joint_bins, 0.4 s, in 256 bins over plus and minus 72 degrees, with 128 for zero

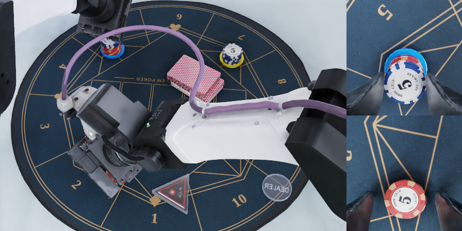R joints 63 122 81 -14 5 8, 239 132 19, 35 47 -81, 80 -60 -1, 62. L joints -15 130 101 -25 -1 1, 530 169 47, 57 -14 -81, -25 -97 -1, 39. Camera -127 16 731, 56 2 -83, 4 -100 0

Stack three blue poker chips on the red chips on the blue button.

128 128 128 128 128 128 171 128 128 128 128 128 128 0
